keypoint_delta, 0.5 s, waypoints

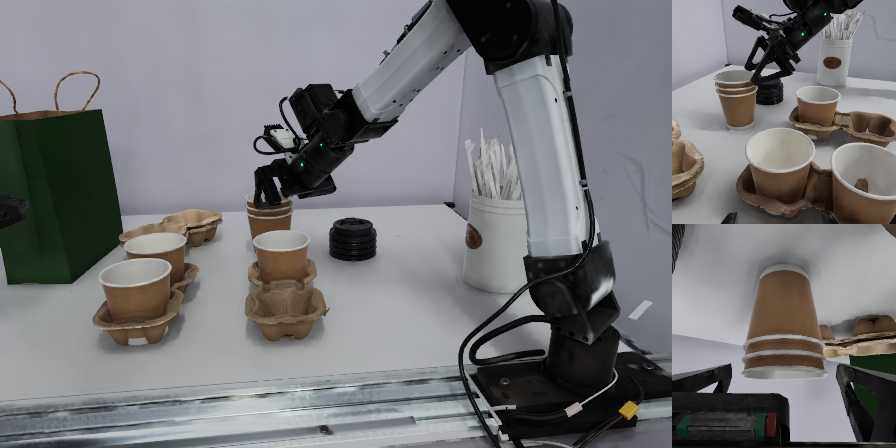R -99 216 820, -53 61 58, -73 0 -68, 91. L -420 172 591, 89 4 45, 45 -1 -89, 36. Camera 339, 0 31 95, 100 0 0

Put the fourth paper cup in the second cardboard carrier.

R473500529504505501498505493 L500500500498500504502500496
